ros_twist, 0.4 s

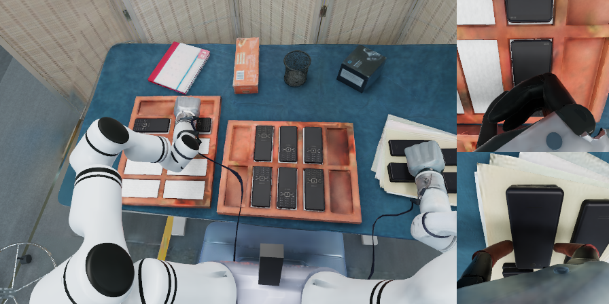R 368 -418 37, 1 -25 -97, 100 2 0, 54, tips -6 85 130, -14 134 147, -18 83 83, -33 84 73, -48 86 62. L 516 263 48, 0 -7 -100, 100 1 0, 66, tips 12 82 131, 27 138 147, 33 80 94, 46 78 77, 62 74 66. Camera 3 2 889, 43 15 -89, 9 -99 -12

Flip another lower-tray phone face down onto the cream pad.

right_twist: {linear: {x: 0.000, y: 0.000, z: 0.000}, angular: {x: -0.02, y: 0.00, z: 0.00}}
right_gripper: {position: 0.074}
right_thumb: {thumb_x: 0.000, thumb_y: -0.009, thumb_z: 0.008}
right_index: {index_x: 0.001, index_y: 0.010, index_z: 0.000}
right_middle: {middle_x: 0.000, middle_y: 0.000, middle_z: 0.000}
right_ring: {ring_x: 0.000, ring_y: 0.000, ring_z: 0.000}
right_little: {little_x: 0.000, little_y: 0.000, little_z: 0.000}
left_twist: {linear: {x: -0.003, y: -0.002, z: -0.031}, angular: {x: 0.00, y: -0.01, z: 0.00}}
left_gripper: {position: 0.065}
left_thumb: {thumb_x: 0.000, thumb_y: 0.000, thumb_z: 0.000}
left_index: {index_x: 0.000, index_y: 0.000, index_z: 0.000}
left_middle: {middle_x: 0.000, middle_y: 0.000, middle_z: 0.000}
left_ring: {ring_x: 0.000, ring_y: 0.000, ring_z: 0.000}
left_little: {little_x: 0.000, little_y: 0.000, little_z: 0.000}
